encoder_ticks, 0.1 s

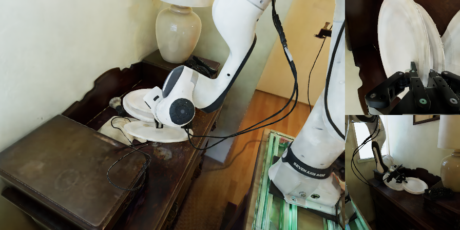R joints -7 21 16 -137 -106 133 69, 545 -28 60, 52 -58 -63, -33 55 -77, 14. Camera 238 561 605, 28 -71 -64, -89 -44 10
1971,2290,2226,488,837,3558,2830,14

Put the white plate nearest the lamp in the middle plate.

1952,2299,2203,488,777,3568,2850,0
